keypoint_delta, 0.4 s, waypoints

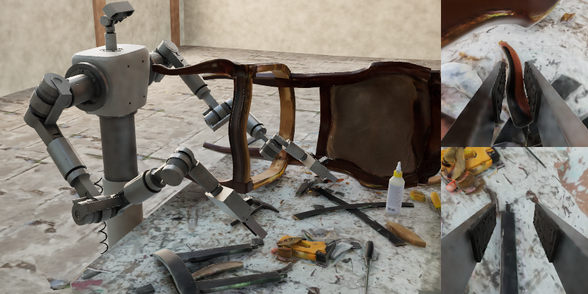R 110 711 1231, 67 74 0, 32 -29 -90, 38. L 475 828 1883, 76 62 19, 24 0 -97, 18. Camera 874, 0 34 94, 100 0 0

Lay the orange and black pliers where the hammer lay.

R500500500502499496499501504 L491492478490507516499507482
